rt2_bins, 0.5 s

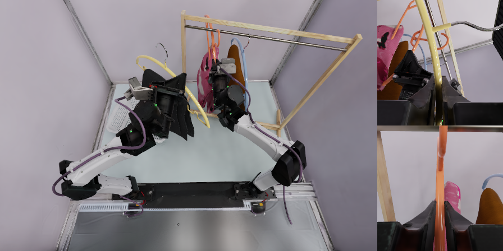R 416 -85 476, 91 8 41, 8 -100 0, 10. L 251 45 553, 98 -14 17, -20 -21 96, 6. Camera -166 25 958, 51 0 -86, -1 -100 0

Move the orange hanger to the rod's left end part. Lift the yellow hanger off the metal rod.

0 143 127 125 128 126 124 255 128 128 128 129 128 128 255
